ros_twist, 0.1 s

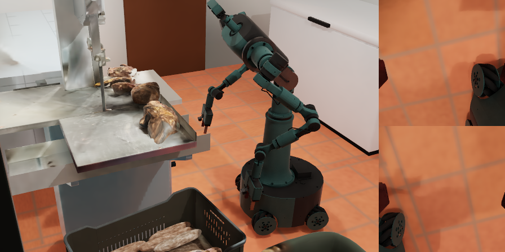R 406 -419 -16, 16 -2 -99, -2 -100 2, 86. L 315 389 -22, 13 -2 -99, 2 -100 3, 86. Base. Camera 890 2205 1410, -13 -87 -47, -99 15 0

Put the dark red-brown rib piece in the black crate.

right_twist: {linear: {x: 0.000, y: 0.000, z: 0.000}, angular: {x: 0.00, y: 0.00, z: 0.00}}
right_gripper: {position: 0.086}
left_twist: {linear: {x: 0.000, y: 0.000, z: 0.000}, angular: {x: 0.00, y: 0.00, z: 0.00}}
left_gripper: {position: 0.086}
cmd_vel: {linear: {x: 0.033, y: -0.039}, angular: {z: -0.04}}
